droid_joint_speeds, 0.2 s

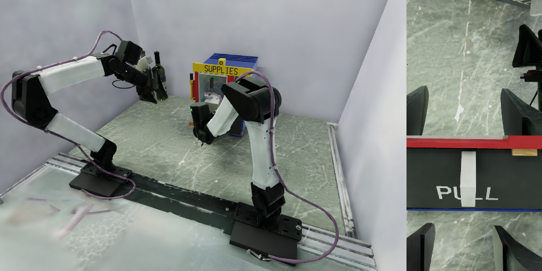R joints 56 108 46 44 53 13, 350 -19 110, 98 2 -18, 2 -100 1, 43. L joints -16 56 57 -40 5 -37, 266 193 239, 72 -29 -63, 10 -85 51, 56. Camera -447 -266 627, 77 29 -58, 35 -94 0

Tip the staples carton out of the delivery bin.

[0.00, 0.00, 0.00, 0.00, 0.00, 0.00, 0.51, -0.01, -0.01, -0.01, 0.00, -0.01, -0.01, 0.35]
